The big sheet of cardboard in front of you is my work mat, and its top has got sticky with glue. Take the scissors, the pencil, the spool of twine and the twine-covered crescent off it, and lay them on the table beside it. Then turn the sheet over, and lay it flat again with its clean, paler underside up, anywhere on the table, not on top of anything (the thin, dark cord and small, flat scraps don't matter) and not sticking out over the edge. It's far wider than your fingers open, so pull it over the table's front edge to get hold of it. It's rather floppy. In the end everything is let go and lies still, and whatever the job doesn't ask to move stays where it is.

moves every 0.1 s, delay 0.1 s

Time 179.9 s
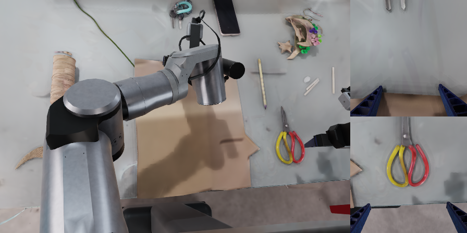C572 R631642269500600501600500504103e671543230 L542673339501582558600500498079e487597268

L505504457e486516485
L505505459e489517485
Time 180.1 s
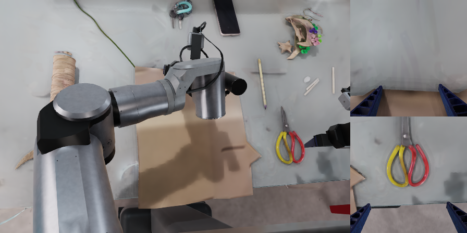C572 R631642269500600501600500504103e671543230 L542673331501581558600500498079e484599266

L504505461
L502505475
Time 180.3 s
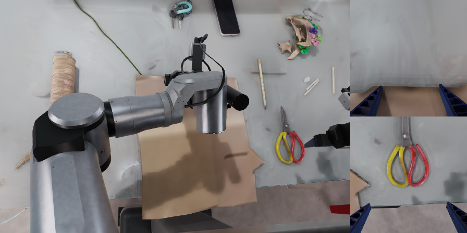C572 R631642269500600501600500504103e671543230 L543673324502581558600500498079e482602264

L501505488
L499505495
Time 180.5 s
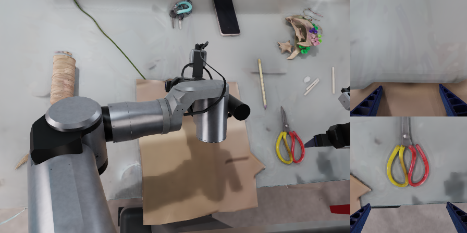C572 R631642269500600501600500504103e671543230 L544673321502581558600500497079e481603263

L499505495
L499505495
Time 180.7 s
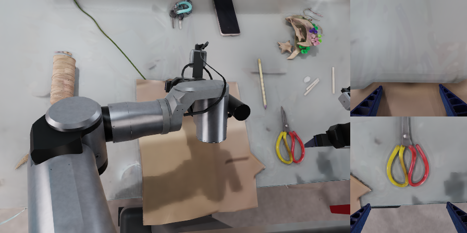C572 R631642269500600501600500504103e671543230 L544673321502581558600500497079e481603263

L499505495
L499505495
L499505495
L499491496
L499476498
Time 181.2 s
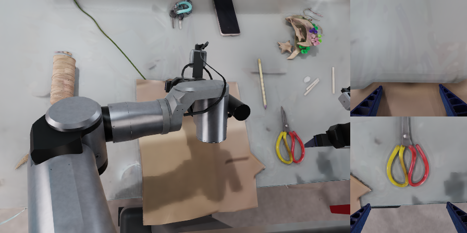C572 R631642269500600501600500504103e671543230 L543673320502582558600500497079e481603263

L494459491501498493500
L489451480501495487500
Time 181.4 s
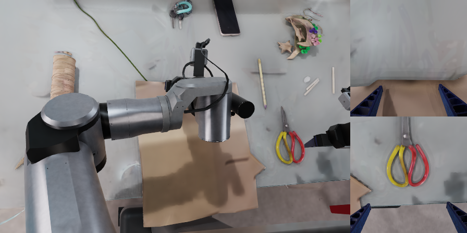C572 R631642269500600501600500504103e671543230 L542667319502582557600498498079e478601264

L480471458499492480500
L480487445500490473500e439516440
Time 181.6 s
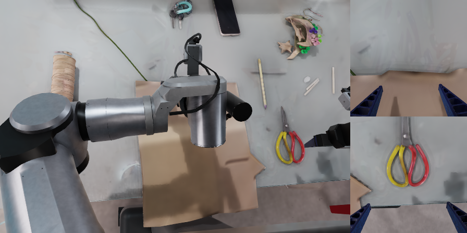C572 R631642269500600501600500504103e671543230 L539658314509581557599487503079e469600260

L473500436498489472500e436514419
L475499436498489472500
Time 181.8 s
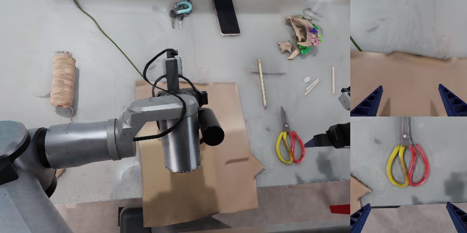C572 R631642269500600501600500504103e671543230 L533656303520579558594468511079e456602248

L473499437498489473500
L474500436498489472500
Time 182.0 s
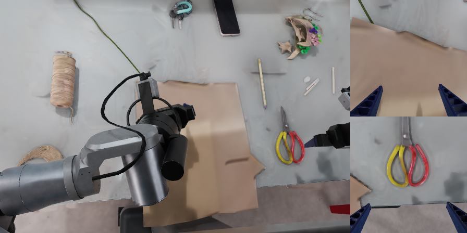C572 R631642269500600501600500504103e671543230 L528655291531574560584449519079e443600230

L473501436498489473496
L472503434497489473500
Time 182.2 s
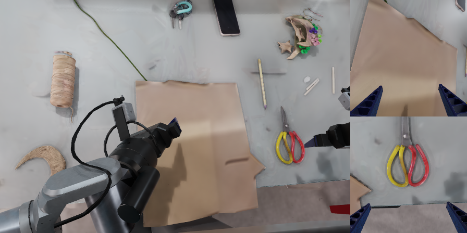C572 R631642269500600501600500504103e671543230 L522654279541566562570433526079e434591210

L471503434496489473500e522455390
L467505430496488473500e546462389
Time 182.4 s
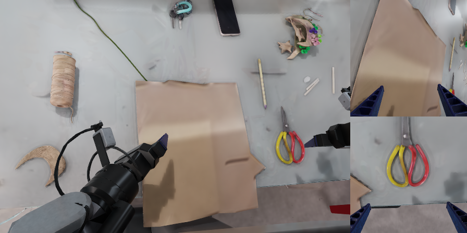C572 R631642269500600501600500504103e671543230 L518653268549559564554421531076e433582191

L465504426497486474500e560466401
L466506422497486475500e560471424
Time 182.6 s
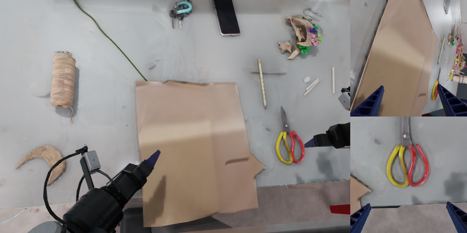C572 R631642269500600501600500504103e671543230 L514653257556550566537414535076e440577173

L477509419497489479500e551480449
L487511422497491483500e539488468
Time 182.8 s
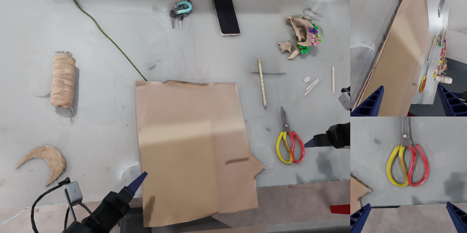C572 R631642269500600501600500504103e671543230 L509653242558542570519410538076e450572159

L498513430497493488500
L506512436498495491500
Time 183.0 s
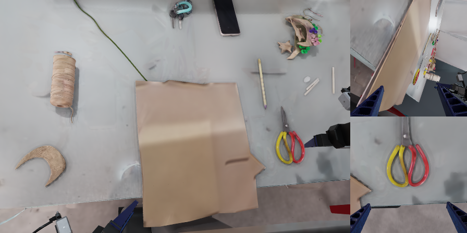C572 R631642269500600501600500504103e671543230 L507655227559536572506409540076e457570153

L509522451498496493500
L509531466499497495500
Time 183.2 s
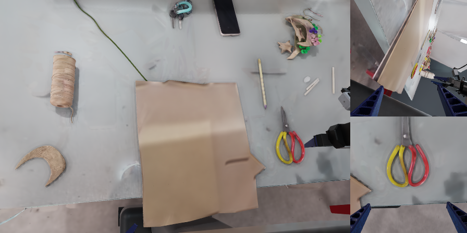C572 R631642269500600501600500504103e671543230 L508658215559533574499409542076e462572150

L508533485e506533506
L507533495e502530509
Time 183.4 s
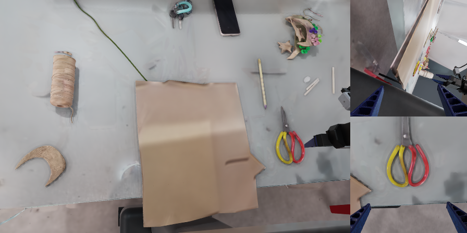C572 R631642269500600501600500504103e671543230 L509664209558532575496409542076e465578150

L504518500
L502505500
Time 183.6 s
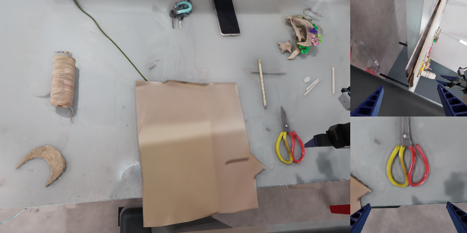C572 R631642269500600501600500504103e671543230 L510670209558532575496409542076e465583151

hold
hold
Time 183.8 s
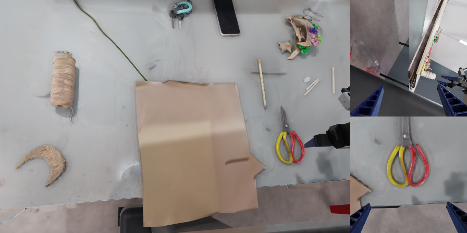C572 R631642269500600501600500504103e671543230 L511671209558532575496409542076e466584152

hold
L508504509
L515508517
L520505527
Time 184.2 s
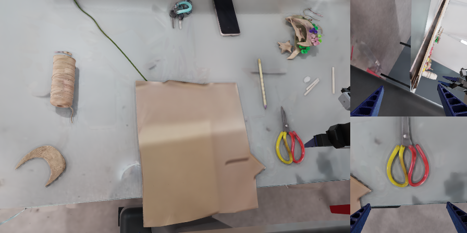C572 R631642269500600501600500504103e671543230 L512672211558532575496410542076e466585152

L520502530
L521499533
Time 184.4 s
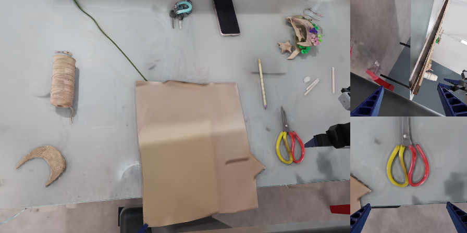C572 R631642269500600501600500504103e671543230 L517673216558533575496410543076e467588152

L521498533
L516491527501499500487
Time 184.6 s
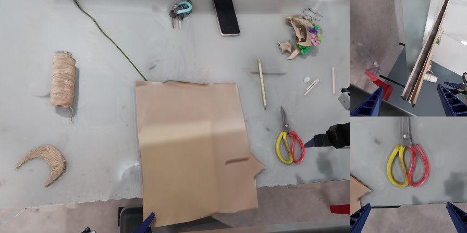C572 R631642269500600501600500504103e671543230 L521674222558533575496410543076e467589153

L511484520500499500487
L506480509500500499481
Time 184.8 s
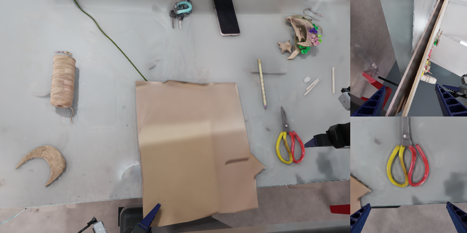C572 R631642269500600501600500504103e671543230 L524672227558532575496409542067e468590153

L502477503501500499487
L500487500500500500460
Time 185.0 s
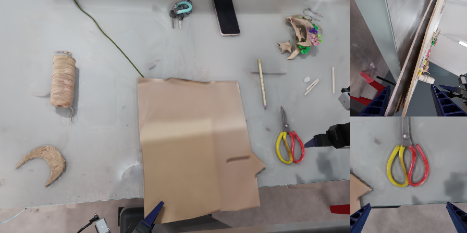C572 R631642269500600501600500504103e671543230 L525667229558532575495409542055e467587152

L499496501500500500460e495496501
L499500501500500500463
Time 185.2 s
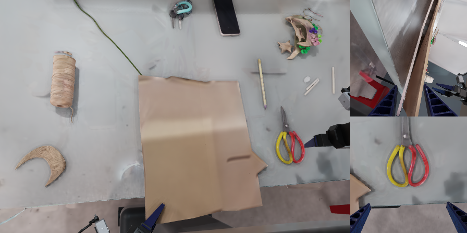C572 R631642269500600501600500504103e671543230 L525665229558532575495409542030e466585152

L501500500500500500480
L500501500499500500481
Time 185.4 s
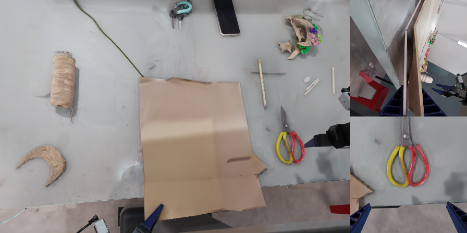C572 R631642269500600501600500504103e671543230 L525665229558531575495409542020e465585152

L500501500499500500482
L500500499500500500482
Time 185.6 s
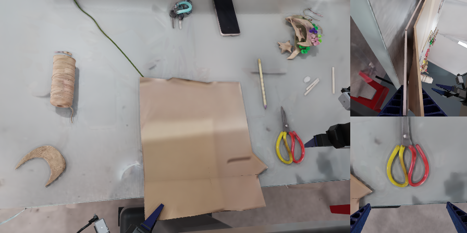C572 R631642269500600501600500504103e671543230 L525665229558532575495409542020e465585152

hold
hold
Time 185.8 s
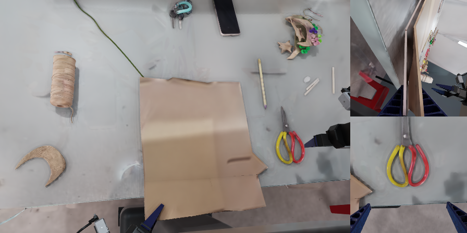C572 R631642269500600501600500504103e671543230 L525665229558532575495409542020e465585152

hold
hold
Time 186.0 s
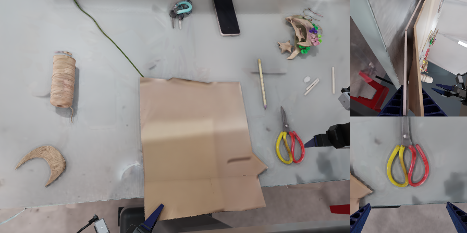C572 R631642269500600501600500504103e671543230 L525665229558531575495409542020e465585152

hold
hold
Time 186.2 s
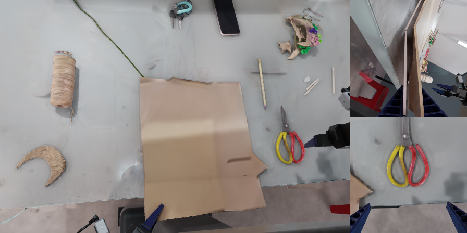C572 R631642269500600501600500504103e671543230 L525665229558532575495409542020e465585152

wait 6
L498486506505500502490
L496472512510500503490
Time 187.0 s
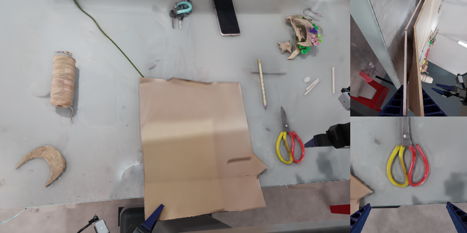C572 R631642269500600501600500504103e671543230 L525664229558531575496409541020e465585152

L492453521517500505490
L490440526522501507490
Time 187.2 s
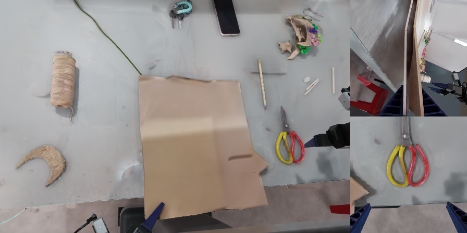C572 R631642269500600501600500504103e671543230 L524657232557526578498406533020e466582151

L482438529523503511490
L475441531524503516490e485481502
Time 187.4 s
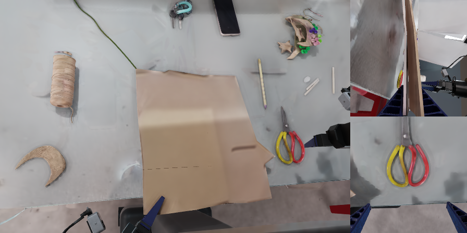C572 R631642269500600501600500504103e671543230 L522646237557517581504402517020e466579150

L467446533524504520490
L463450533523505522490
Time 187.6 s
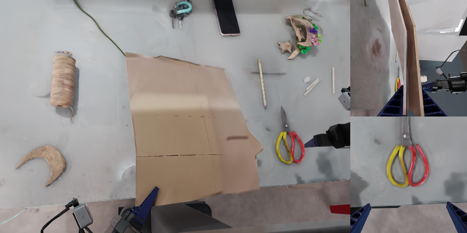C572 R631642269500600501600500504103e671543230 L516635244557510582517401500020e463575150

L459452534524505525490
L459454534523505526490
